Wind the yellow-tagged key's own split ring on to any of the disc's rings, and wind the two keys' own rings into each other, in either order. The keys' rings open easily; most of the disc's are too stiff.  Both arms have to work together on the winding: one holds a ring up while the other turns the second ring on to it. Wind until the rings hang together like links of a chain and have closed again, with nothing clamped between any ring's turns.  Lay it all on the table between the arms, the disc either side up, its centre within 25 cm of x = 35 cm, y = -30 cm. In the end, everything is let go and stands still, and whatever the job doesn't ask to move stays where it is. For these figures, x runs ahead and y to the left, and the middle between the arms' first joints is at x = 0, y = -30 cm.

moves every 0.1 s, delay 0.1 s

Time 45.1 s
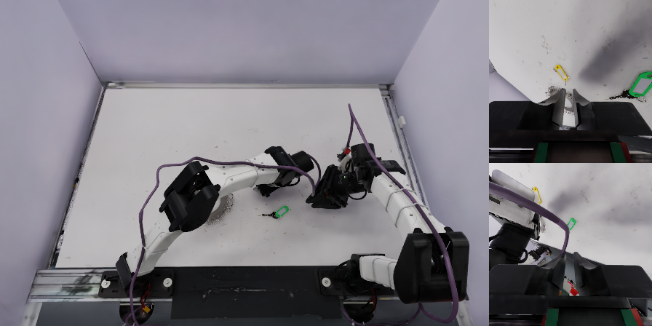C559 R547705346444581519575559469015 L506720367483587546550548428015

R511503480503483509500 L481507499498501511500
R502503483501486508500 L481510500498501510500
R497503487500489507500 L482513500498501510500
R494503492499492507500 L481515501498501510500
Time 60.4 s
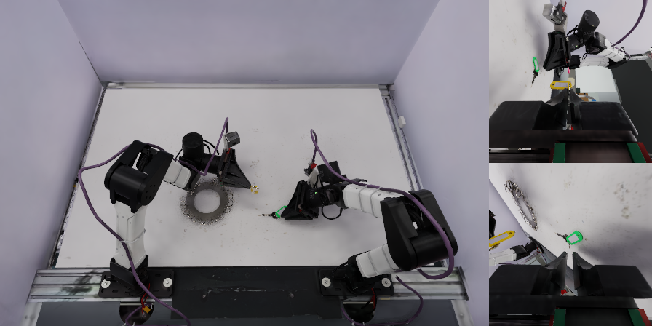C559 R529726344434574512572567484010 L503700357598504480502400490003

R496501502500500497500
R496501503
R496500505
R496499506
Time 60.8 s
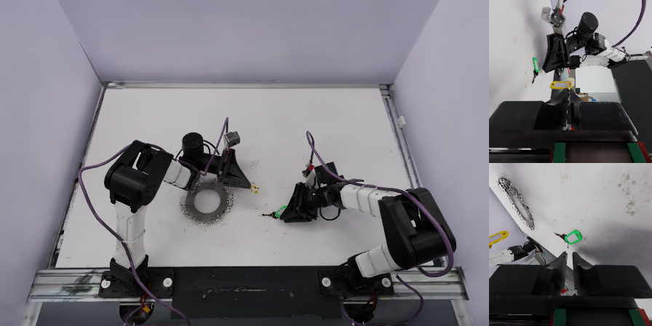C559 R529727342435575510574566483010 L503700357598504480502400490003

R496499507
R495499508
R494499508503500500500
R494499509504500500500
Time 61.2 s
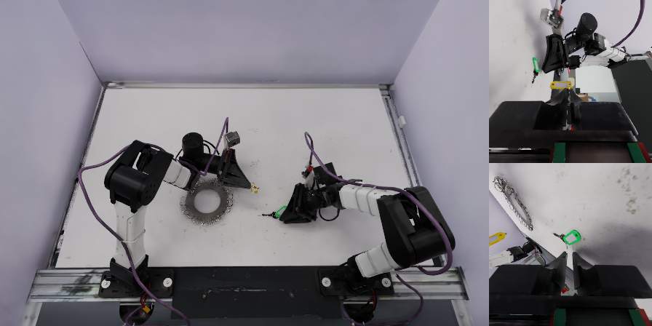C559 R528728342436576509574564482010 L503700357598504480502400490003

R494497510504500501500
R495496510504500501500
R496496510504500501500
R496495510504500501500
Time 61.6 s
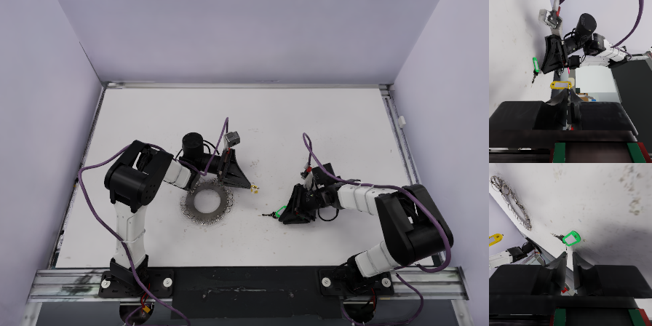C559 R528729342436577508575564482010 L503700357598504480502400490003

R496495510505500501500
R496495510504500501500
R497495508504500501500
R498496506
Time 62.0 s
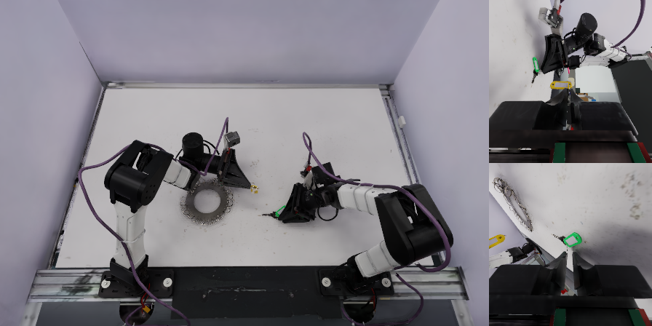C559 R527728343436576510574565483010 L503700357598504480502400490003

R499498503
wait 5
R499500499
R499500500
R498500500
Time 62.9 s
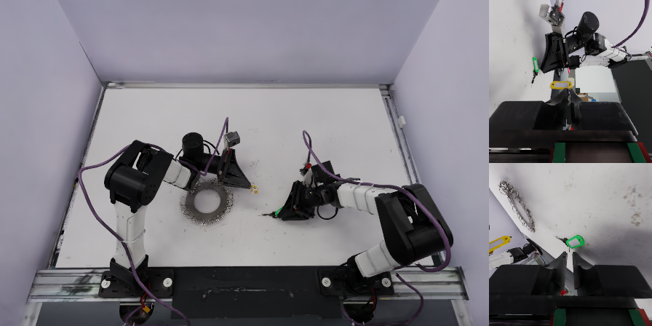C559 R527727344436576511574565484010 L503700357598504480502400490003

hold
R498501501
R498501501
R498502501
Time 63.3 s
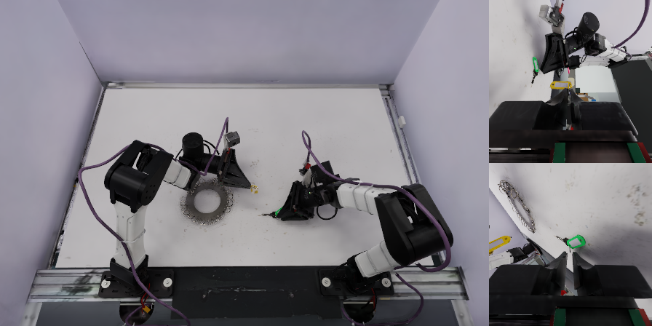C559 R526727344436576511574565484010 L503700357598504480502400490003

R498502501
R498503501
R499503500
R500503500
